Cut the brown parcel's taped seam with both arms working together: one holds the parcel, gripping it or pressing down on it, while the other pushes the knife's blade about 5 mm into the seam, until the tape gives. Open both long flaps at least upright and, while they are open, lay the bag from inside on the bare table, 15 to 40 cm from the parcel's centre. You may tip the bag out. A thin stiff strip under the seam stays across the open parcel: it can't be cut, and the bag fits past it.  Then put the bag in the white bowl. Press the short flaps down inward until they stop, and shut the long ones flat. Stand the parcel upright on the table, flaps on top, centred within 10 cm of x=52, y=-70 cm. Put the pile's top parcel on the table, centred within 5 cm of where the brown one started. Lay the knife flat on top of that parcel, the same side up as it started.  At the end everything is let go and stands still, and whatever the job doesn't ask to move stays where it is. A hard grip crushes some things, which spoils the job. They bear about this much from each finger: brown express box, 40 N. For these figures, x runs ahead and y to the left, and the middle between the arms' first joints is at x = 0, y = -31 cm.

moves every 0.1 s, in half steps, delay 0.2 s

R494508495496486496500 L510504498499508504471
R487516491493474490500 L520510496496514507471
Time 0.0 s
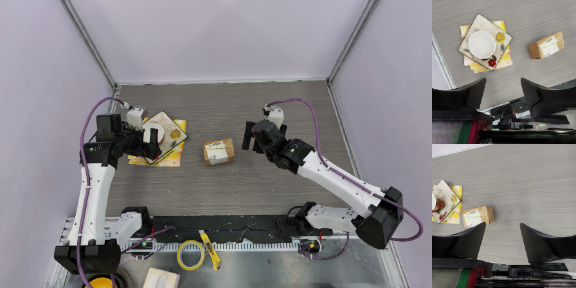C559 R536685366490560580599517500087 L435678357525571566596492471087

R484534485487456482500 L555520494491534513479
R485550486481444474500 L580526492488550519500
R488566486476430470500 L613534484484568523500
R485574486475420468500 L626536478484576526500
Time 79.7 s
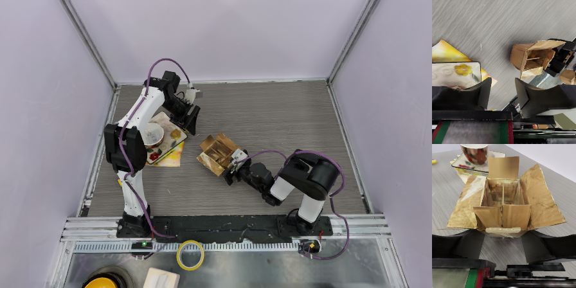C559 R507722359429522567567489574080 L471699386551586504569462439045

L527538473499494501473
L520526481503494503489
L513520482503490503500
L512522481502490504500
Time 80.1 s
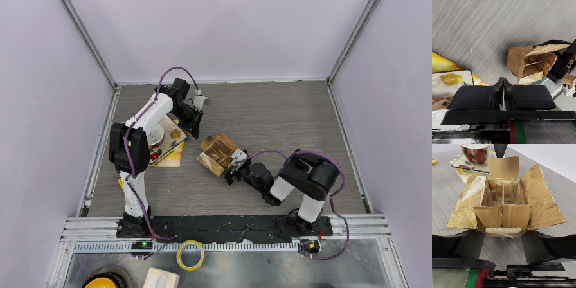C559 R507722359429522567567489574080 L478707383551586501568460438000

L519514468500490506500
L525502461499490507500
L534484458503492506500
L537470463504492504500
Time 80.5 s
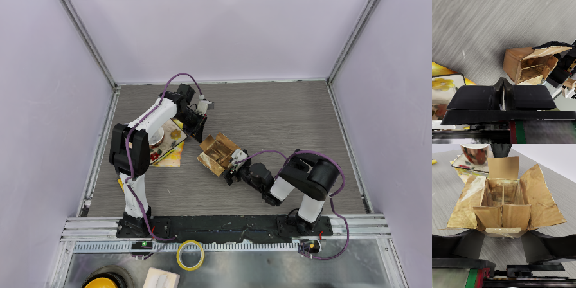C559 R507722359429522567567489574080 L482710380552586501568459439000

L534476466506492503500
L531488466506492503500
L524510468503492503500
L516524474504492504500
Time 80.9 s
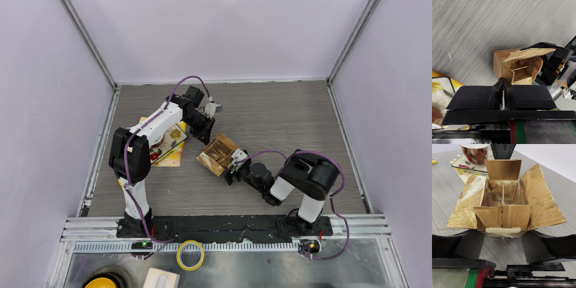C559 R507722359429522567567489574080 L490706374552585502567460437000

L504540487503492506500
L494550497503490506500
L487554499503490506500
L483562495500492508500
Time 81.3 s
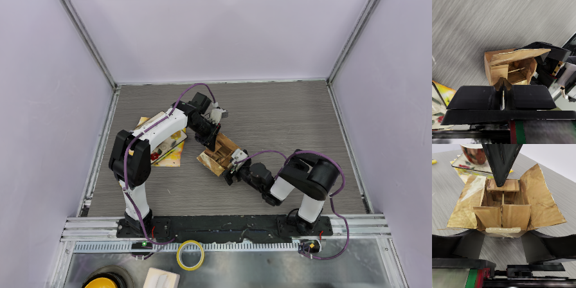C559 R507722359429522567567489574080 L495709369553585501566460437000

L484552496500492508500
L486538503502494507500
L482534499500494508500
L476538491495494512500
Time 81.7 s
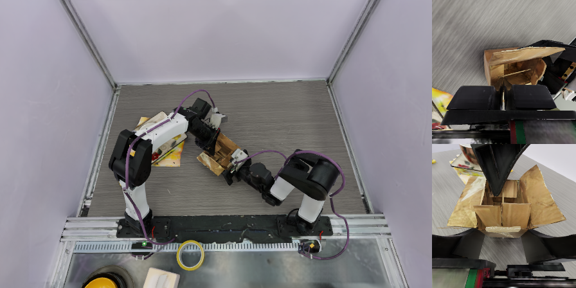C559 R507722359430523568567489573080 L494715368553585501567459438000

L478516488496494513500
L477490490498494511500
L481466488496494510500
L483442489496492507500
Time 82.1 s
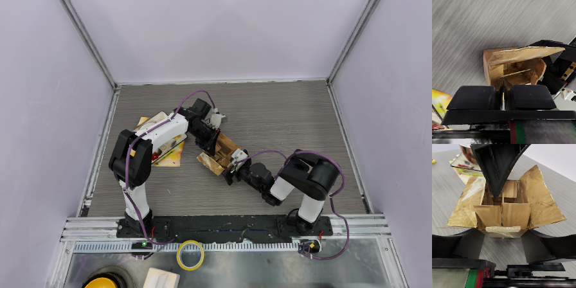C559 R507722359430523568567489573080 L494715367553585500567458439000

L508426497496492502500
L525422499493492496500
L541426503491494492500
L551438504490496491500
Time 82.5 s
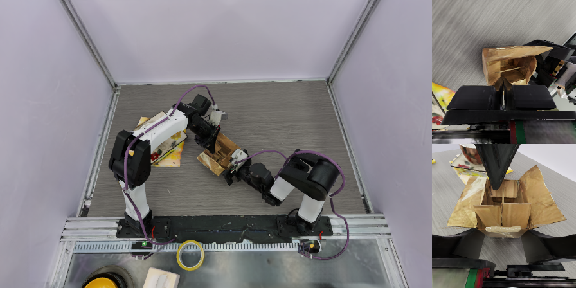C559 R507722359430523568567489573080 L495708368553585500568458440000

L534472499487496496500
L514498491485496502500
L497512486486496506500
L492510488490496505500
